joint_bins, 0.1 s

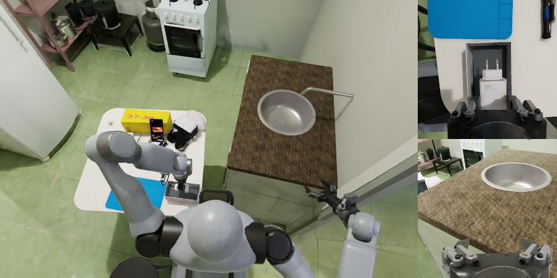R joints -131 51 110 121 52 -36 -54, 298 -467 238, 78 27 -57, 33 -94 0, 90. L joints 100 68 -50 -128 100 -27 -21, 300 161 90, 0 1 -100, 100 -7 0, 46. Camera -124 12 1311, 51 2 -86, 4 -100 0

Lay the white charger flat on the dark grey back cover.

128 128 128 128 128 128 128 255 127 130 129 129 127 130 128 0
